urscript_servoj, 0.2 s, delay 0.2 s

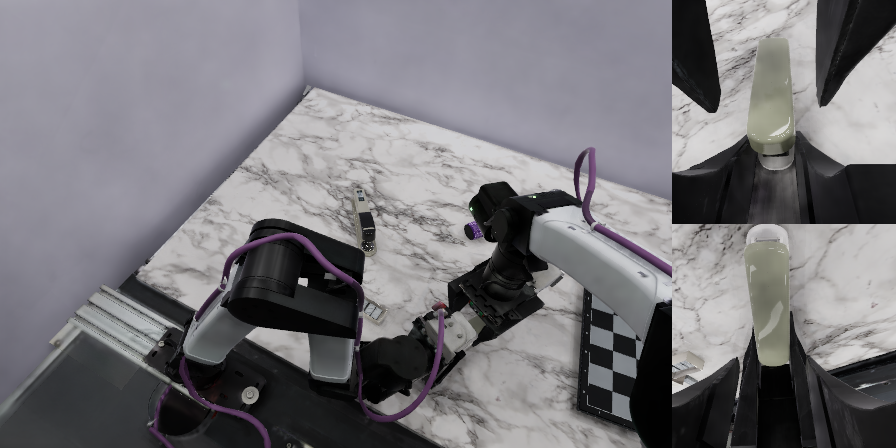R joints 39 114 89 -66 0 71, 252 -50 75, -4 -2 -100, -52 -86 3, 53. L joints -70 121 30 74 -37 -9, 236 -42 19, 83 -51 -23, -52 -85 -2, 29. Camera -111 -6 726, 54 29 -79, 47 -88 -1
servoj([0.6883, 1.9957, 1.5482, -1.1576, -0.0001, 1.2330]) # right
rq_move(95) # right
servoj([-1.2180, 2.1079, 0.5272, 1.2929, -0.6520, -0.1572]) # left
rq_move(168) # left

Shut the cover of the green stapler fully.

servoj([0.6868, 1.9846, 1.5596, -1.1583, 0.0090, 1.2320]) # right
rq_move(92) # right
rq_move(255) # left
